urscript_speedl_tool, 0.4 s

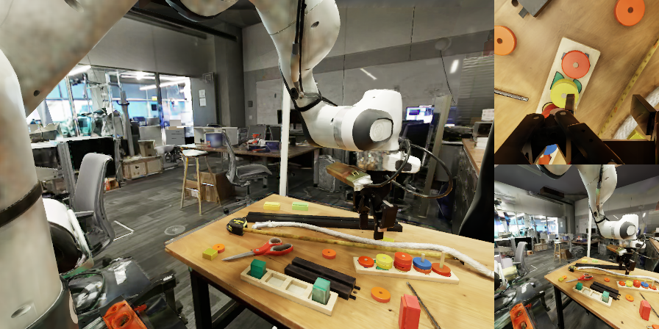R 306 308 578, -1 100 1, -13 -1 99, 55. Camera 395, -1 21 98, 100 3 0

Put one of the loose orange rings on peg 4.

speedl(in_tool([0.082, 0.057, 0.013, 0.00, -0.01, 0.01]), a=5)
rq_move(85)
